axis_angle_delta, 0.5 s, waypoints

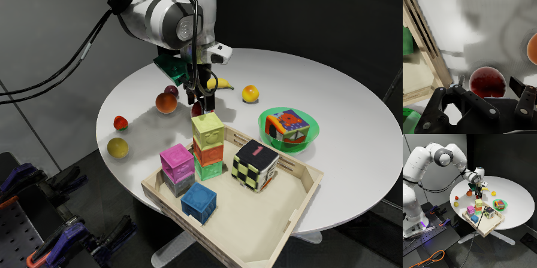R 635 -51 49, -3 1 -100, 36 93 0, 88. Camera 210 -436 461, 56 50 -66, 64 -77 -2

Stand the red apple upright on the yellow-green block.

position: 1.4 -0.3 -0.9; rotation: -0.32 -0.95 -0.01 1.6; gripper: 8.8
